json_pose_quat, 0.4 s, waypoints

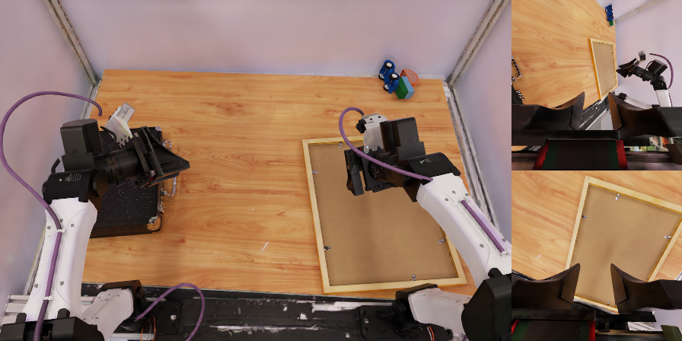R 287 -213 149, 54 26 -80, 35 -93 -6, 65. L 256 197 253, 59 -68 -43, -13 -61 78, 51. Camera -171 12 950, 51 3 -86, 2 -100 -2
{"right": {"position": [0.287, -0.213, 0.149], "rotation": [0.085, -0.935, -0.160, -0.305], "gripper": 0.065}, "left": {"position": [0.256, 0.197, 0.253], "rotation": [0.436, 0.842, 0.079, 0.308], "gripper": 0.051}}

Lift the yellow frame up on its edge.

{"right": {"position": [0.300, -0.164, 0.104], "rotation": [0.034, -0.964, -0.082, -0.252], "gripper": 0.052}, "left": {"position": [0.256, 0.196, 0.253], "rotation": [0.436, 0.842, 0.079, 0.307]}}
